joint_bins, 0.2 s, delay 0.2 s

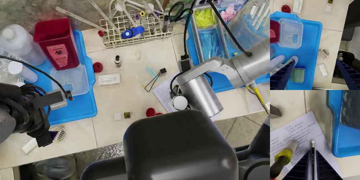R joints 73 -154 -78 -146 -76 72 19, 231 -184 16, 19 -13 -97, -5 -99 12, 17. L joints 78 108 102 -135 119 76 123, 240 253 158, 4 -24 -97, -99 -17 0, 102. Camera 123 28 950, 17 -4 -98, -21 -98 0

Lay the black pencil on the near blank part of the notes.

112 143 116 124 100 132 114 42 128 128 128 128 128 128 128 255
